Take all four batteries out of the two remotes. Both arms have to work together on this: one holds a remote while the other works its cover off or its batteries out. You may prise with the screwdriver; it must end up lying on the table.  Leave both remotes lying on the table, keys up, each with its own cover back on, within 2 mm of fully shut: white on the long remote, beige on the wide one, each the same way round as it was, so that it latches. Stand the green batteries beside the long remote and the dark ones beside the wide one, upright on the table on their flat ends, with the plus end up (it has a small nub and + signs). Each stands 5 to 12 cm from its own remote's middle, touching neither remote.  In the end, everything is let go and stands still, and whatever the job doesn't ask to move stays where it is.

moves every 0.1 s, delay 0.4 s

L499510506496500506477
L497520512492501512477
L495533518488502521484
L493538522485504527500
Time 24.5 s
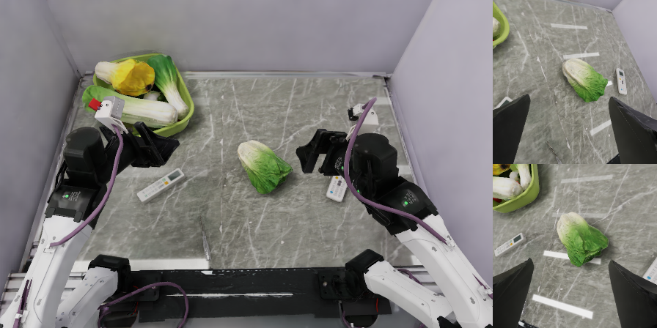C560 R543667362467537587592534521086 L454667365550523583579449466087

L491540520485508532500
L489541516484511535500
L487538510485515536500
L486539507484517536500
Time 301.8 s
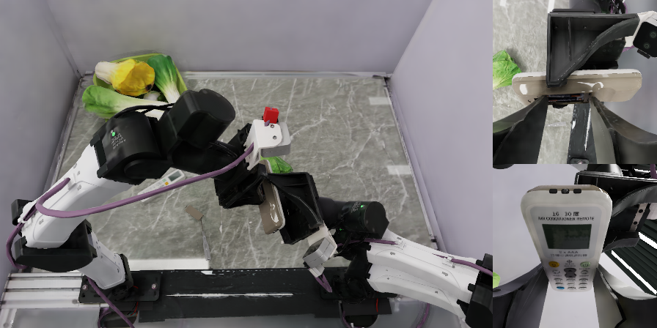C560 R508639319415450486549414512049 L509637320581559507514492401048

R500498496 L512505508
R500498496 L512505508
R500498496 L512505508
R500498496 L512505508
R500498496 L512505508
R500498496 L512505508
R500498495 L512505508
R500498495 L512505507502500500506
R500498496 L512505506502500500506
R500498496 L512505506502500500505
R500498495 L512505506
R500498495 L512505508502500500490
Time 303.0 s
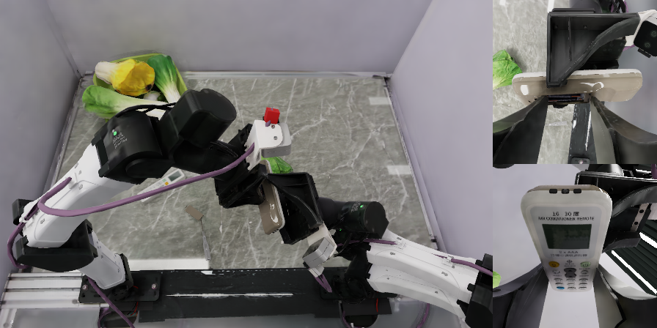C560 R508639319415450486549414512049 L509638320580559507514493401048

R500498495 L512505509502499500490
R500498495 L512505509503498500492
R500498496 L512504507503497500500
R500498496 L512504506503498500500
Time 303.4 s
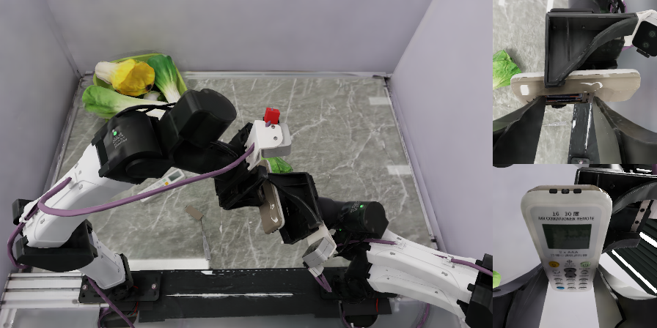C560 R508639319414450487549414512049 L509638320580559507514493401052

R500498496 L512504507502498500500
R500498496 L512504507502498499500
R500498496 L512504507
R500498496 L512504507
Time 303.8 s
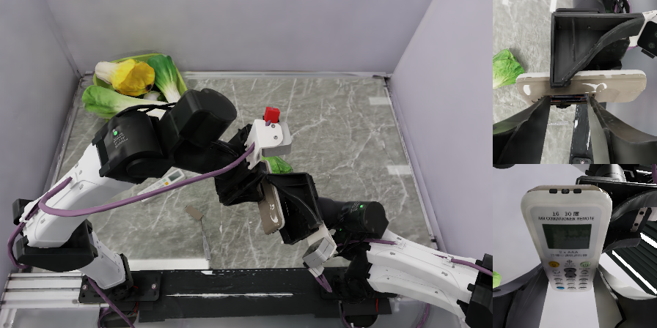C560 R508639319414450486549413512049 L509638321580559509515494401042

R500498496 L512504507
R500498496 L512504507
R500498496 L512504507
R500498496 L512504507
R500498496 L512504507
R500498496 L512504507
R500498496 L512504507
R500498496 L512504507
R500498496 L512504507503496500500
R500498496 L512504508504495500500
R500498496 L512504508503495500500
R500498496 L512504508502495499500
R500498496 L512504507501496499500
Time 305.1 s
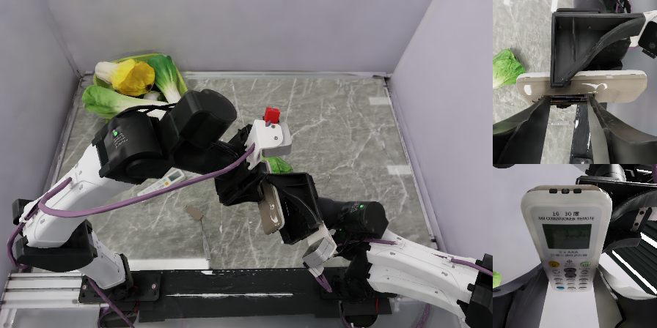C560 R508639319414450486549413512049 L509638321580559509516495401042

R500498496 L512503507501496499500
R500497496 L512503507501497499500
R500497496 L512503507501497499500
R500497495 L512503507501497499500
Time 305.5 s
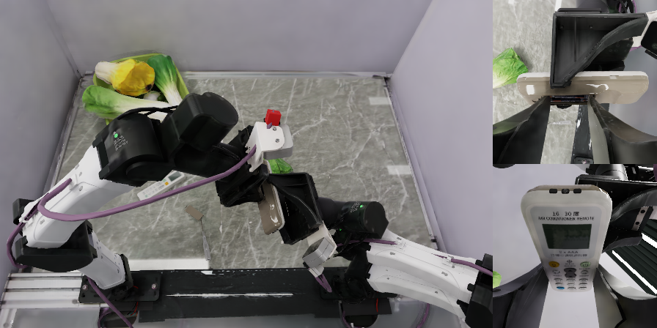C560 R508639319414450486548413512049 L509638321579560512517497402042

R500497496 L512503507501497499500
R500497496 L512503507501497499500
R500497496 L512503507501497499500
R500497496 L512503507501497499500
R500497496 L512503507501497499500
R500497496 L512503507501497499500
R500497496 L511503508501497499494
R500497496 L511503510501497499494
R500497496 L511503511501496499495
R500497496 L511503511501497499500
R500497495 L511503512501497499500
R500497495 L511503513501496499500
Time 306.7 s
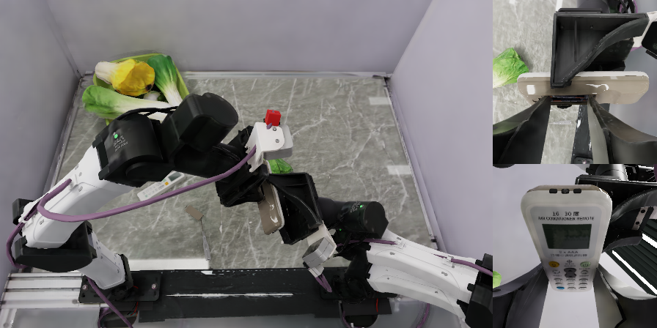C560 R508639319414450486548413512049 L509638321579560512517497402041

R500497495 L511503513501496499500
R500497496 L511503513501496499500
R500497495 L511503513501496499500
R500497495 L511503513501497499500
R500497495 L511503513501496499500
R500497495 L511503513501496499500
R500497495 L511503513502497499500
R500497495 L511503513502497499500
R500497495 L511503512501497499500
R500497495 L511503513501497499500
R500497495 L511503513502497499500
R500497495 L511503513502497499500
R500497495 L511503512502497499500
R500497495 L510503512501498499500
R500497495 L508502512500500499500
R500497495 L507501511499502498500
R500497495 L506500510498503498500
R500497494502497500490 L506500509
R500497493502497500490 L507501509
R500497493502497500490 L507501509
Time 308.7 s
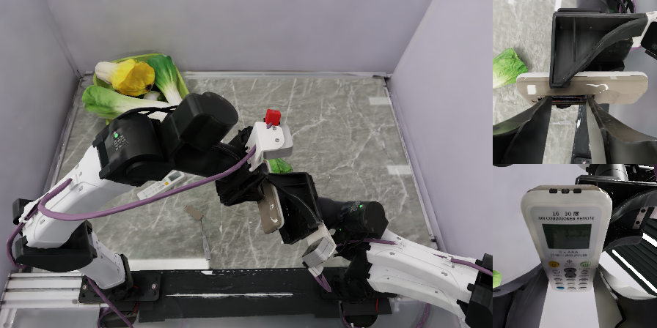C560 R508639320414450487549413513049 L509638321580560510516496401039

R500497493502497500490 L507501508
R500497493502497500490 L507501508
R500497493502497500490 L507501509
R500497493502497500490 L507501509
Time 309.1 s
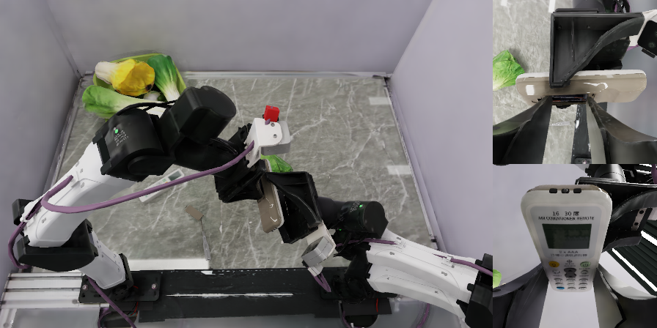C560 R508639320414450488549414513049 L509638322580559507513494401039

R500497493502497500490 L507501509
R500497493502497500490 L507501508
R500497493502497500490 L507501508
R500497493502497500490 L507501509
R500497493502497500490 L507501509
R500497493502497500490 L507501508
R500497493502497500490 L506500509501500499500
R500497493502497500490 L505500509500501499500
R500497493502497500490 L505500508499502499500
R500497493502497500490 L504499508499503499500
R500497493502497500490 L504499508499503499500
R500497493502497500490 L503499508499503499500
R500497493502497500490 L503499508
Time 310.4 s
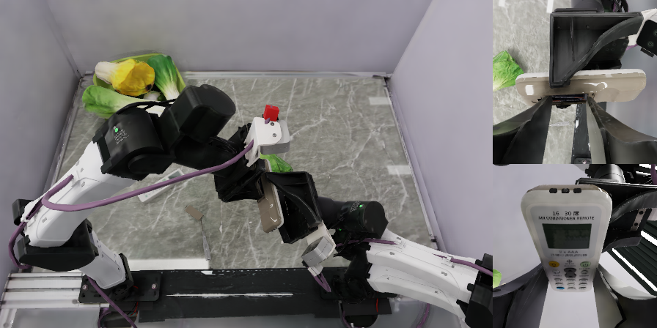C560 R508639320414450488549414513049 L509638322581559505512493401039

R500497492502497500490 L504499508
R500497493502497500490 L504499508
R500497493502497500490 L504499508
R500497493502497500490 L504499508
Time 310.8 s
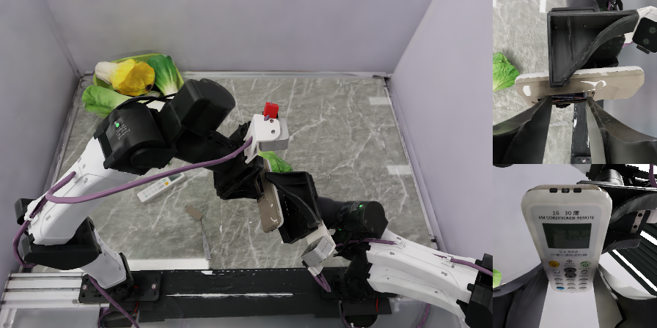C560 R508639320414450488549414513049 L508638322581559500508490401039

R500497493502497500490 L504499508
R500497493502497500490 L504499508
R500497493502497500490 L504499508
R500497493502497500490 L504499508
R500497493502497500490 L504499508
R500497493502497500490 L504499508
R500497493502497500490 L504499508
R500497493502497500490 L504499508
R500497494502497500490 L504499509
R500497495502498500490 L504499509
R500497495 L504499509
